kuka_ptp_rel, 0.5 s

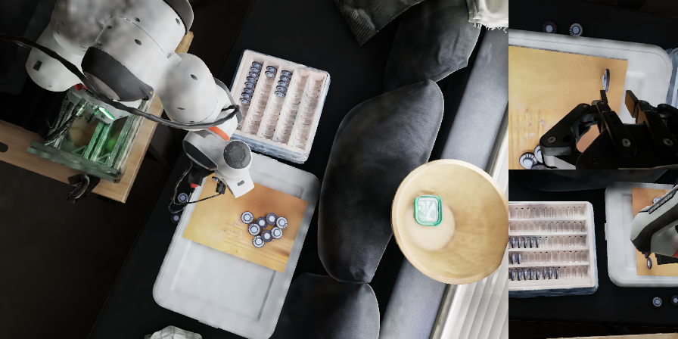R joints -8 34 -5 -144 -1 169 -17, 366 -102 -100, -18 0 -98, -9 100 1, 32. Camera 553 -318 1200, -7 20 -98, 94 34 0

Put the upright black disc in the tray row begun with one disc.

PTP_REL {A1 -2.69, A2 3.51, A3 1.77, A4 1.18, A5 -0.18, A6 2.51, A7 -2.00}
GRIP(32.3)
